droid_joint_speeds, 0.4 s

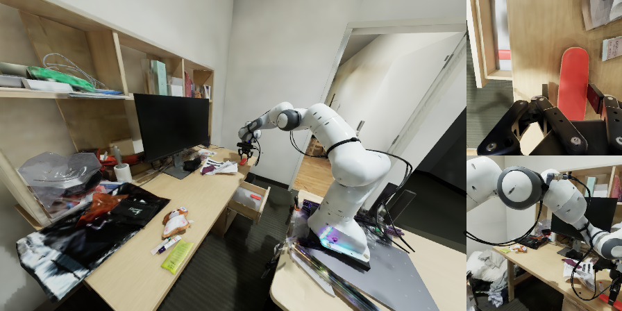R joints -29 57 -5 -72 5 127 46, 630 -391 31, -2 2 -100, 98 19 -2, 55. Camera 180 600 554, 46 -79 -42, -83 -54 12

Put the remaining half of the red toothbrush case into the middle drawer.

[0.00, 0.01, 0.00, -0.02, 0.00, 0.05, 0.01, 0.38]
